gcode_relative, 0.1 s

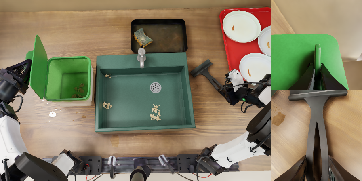R 311 -379 23, 47 40 -78, 55 -83 -9, 31. L 329 360 285, 88 -46 -11, 2 -20 98, 9. Camera 30 4 900, 31 1 -95, -2 -100 -1

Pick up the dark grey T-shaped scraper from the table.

T1 G91 G1 X0.0 Y-0.4 Z0.5 A-0.1 B-0.1 C0.0 S0.0
T2 G91 G1 X0.0 Y0.0 Z0.0 A0.0 B0.0 C0.0 S0.0
